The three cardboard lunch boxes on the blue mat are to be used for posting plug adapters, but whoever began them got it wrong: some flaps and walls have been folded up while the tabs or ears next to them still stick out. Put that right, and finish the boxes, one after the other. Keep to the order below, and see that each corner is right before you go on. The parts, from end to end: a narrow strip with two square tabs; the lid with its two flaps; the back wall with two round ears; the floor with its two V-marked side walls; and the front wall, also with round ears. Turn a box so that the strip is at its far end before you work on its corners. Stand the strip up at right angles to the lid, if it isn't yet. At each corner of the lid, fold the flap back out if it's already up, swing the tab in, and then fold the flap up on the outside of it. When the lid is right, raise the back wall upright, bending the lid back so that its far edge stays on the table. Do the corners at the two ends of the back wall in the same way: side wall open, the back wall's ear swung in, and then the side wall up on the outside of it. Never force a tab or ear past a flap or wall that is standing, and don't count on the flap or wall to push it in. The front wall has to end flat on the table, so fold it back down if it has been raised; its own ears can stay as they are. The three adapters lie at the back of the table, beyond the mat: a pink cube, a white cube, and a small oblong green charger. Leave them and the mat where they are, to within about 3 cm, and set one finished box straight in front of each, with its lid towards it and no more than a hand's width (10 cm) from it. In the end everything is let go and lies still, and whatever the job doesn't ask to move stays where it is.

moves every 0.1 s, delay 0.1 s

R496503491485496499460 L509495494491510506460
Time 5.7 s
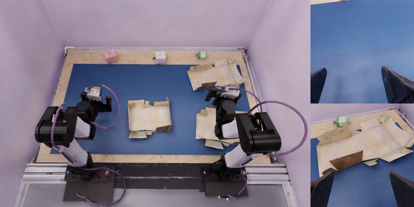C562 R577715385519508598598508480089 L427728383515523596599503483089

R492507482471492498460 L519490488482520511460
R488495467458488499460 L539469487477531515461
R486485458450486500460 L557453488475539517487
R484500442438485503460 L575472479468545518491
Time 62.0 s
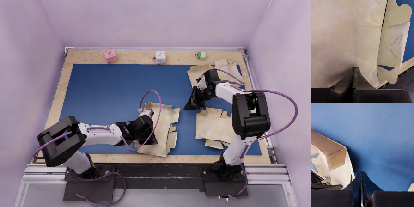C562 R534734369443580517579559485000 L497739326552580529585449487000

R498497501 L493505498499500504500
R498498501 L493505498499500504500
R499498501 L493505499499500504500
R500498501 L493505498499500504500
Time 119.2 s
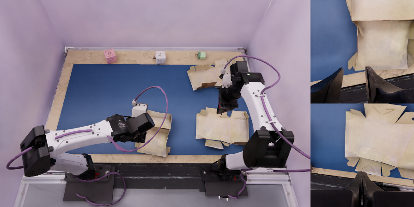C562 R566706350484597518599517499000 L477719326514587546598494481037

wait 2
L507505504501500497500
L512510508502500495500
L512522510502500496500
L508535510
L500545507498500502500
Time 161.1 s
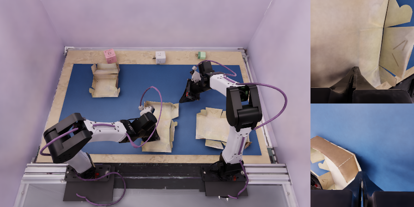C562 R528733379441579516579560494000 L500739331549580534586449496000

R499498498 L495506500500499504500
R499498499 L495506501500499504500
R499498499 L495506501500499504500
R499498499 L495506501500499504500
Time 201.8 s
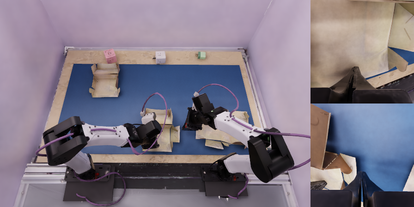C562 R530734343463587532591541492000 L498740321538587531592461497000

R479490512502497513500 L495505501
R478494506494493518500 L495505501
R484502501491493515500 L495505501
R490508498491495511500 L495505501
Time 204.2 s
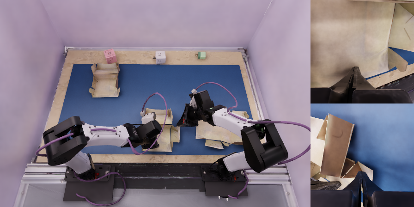C562 R524734347447580528583556496000 L498740321538587531592461497000

L495505501
R497503494498500498500 L495505501
R494505488496500497500 L495505501
R489506484495500496500 L495505501
R487506481494500496500 L495505501
R485505484496500497500 L495505501
R486503488497502498500 L495505501
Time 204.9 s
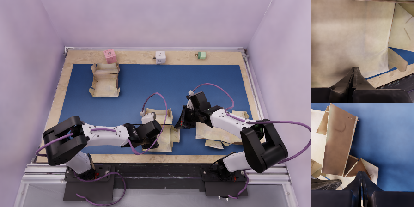C562 R520734344448581526584555496000 L498740321538587531592461497000

R485502490 L495505501
R486501492499502499500 L495505501
R489501495 L495505501
R492500499501502499500 L495505501
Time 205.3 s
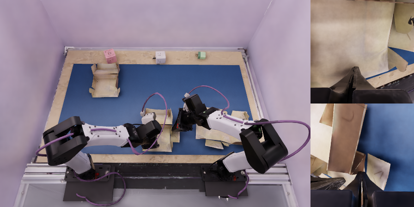C562 R516734340448582524584554496000 L498740321538587531592461497000

R509499508501500502500 L495505501
R524497517502499504500 L495505501
R533496528506501503500 L495505501
R534497533510503501500 L495505501
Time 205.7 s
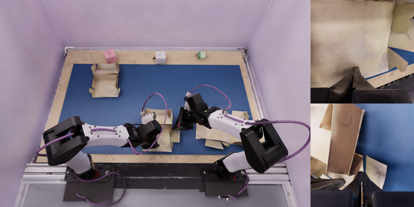C562 R520734344448581526583555494000 L498740321538587532592461497000

R527501519507500497500 L495505501
R523504509504499495500 L495505501
R515505502501498496500 L495505501
R508504498500498497500 L495505501
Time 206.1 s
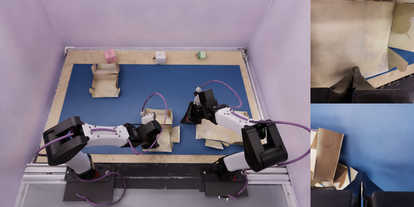C562 R529734351451580533584554494000 L498740321538587532592461497000

R503503496 L495505501
R501502496 L495505501
R501502496 L495505501
R501502496 L495505501
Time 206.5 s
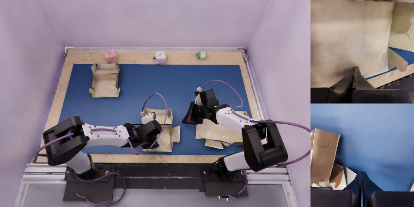C562 R531735351452581533585553495000 L498740321538587532592461497000

R501502497 L495505501
R501501498 L495505501
L495505501
L495505501
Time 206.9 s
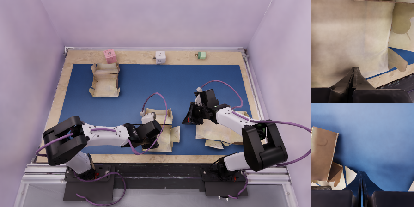C562 R531735350452581532585552495000 L498740321538587532592461497000

L495505501
L495505501
L495505501
R505507491497500494500 L495505501
R510514483494499489500 L495505501
R506515475491499488500 L495505501
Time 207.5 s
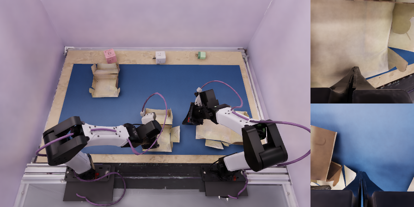C562 R532736349453583531586551495000 L498740321538587532592461497000

R498513471490498489500 L495505501
R487509469490497493500 L495505501
R479505470491498496500 L495505501
R472498479494499503500 L495505501
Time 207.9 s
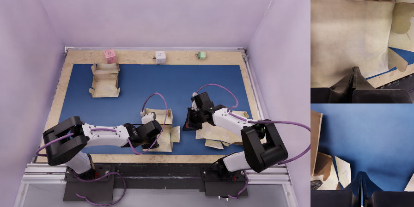C562 R530739341459589522590542496000 L498740321538587532592461497000

R468492488496500509500 L495505501
R470488496498502512500 L495505501
R470486501499502514500 L495505501
R473486501499501513500 L495505501
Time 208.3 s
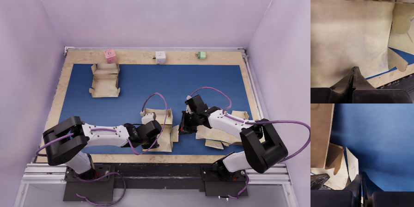C562 R523738337456588518589546496000 L498740321538587532592461497000

R477488501499500511500 L495505501
R483491500500500509500 L495505501
R487493500500500506500 L495505501
R490495500500500505500 L495505501
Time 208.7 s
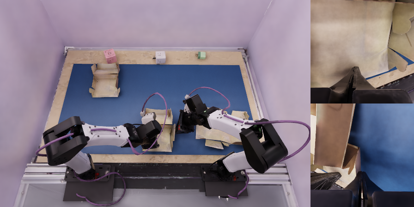C562 R519735337450584518585552495000 L498740321538587532592461497000

R492496499500499504500 L495505501
R492497499500499504500 L495505501
R493497499500499503500 L495505501
R494498499 L495505501
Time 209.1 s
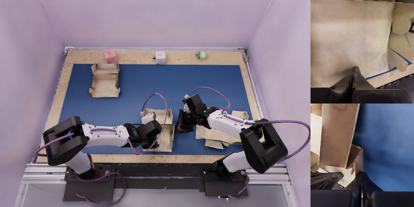C562 R518735338448583518584554495000 L498740321538587532592461497000

R496499498 L495505501
R498500499 L495505501
L495505501
L495505501
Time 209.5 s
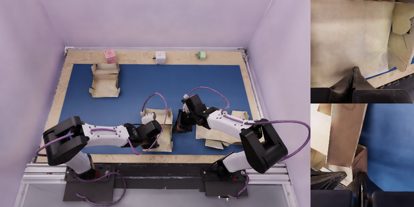C562 R516734337446582518583556496000 L498740321538587532592461497000

L495505501
L495505501
L495505501
R510495493497500498500 L488498498499499506500
R519490487494499497500 L481491494497499509500
R520475490495500497500 L483473495498499508500
R517460497499500499500 L486456496499500507500
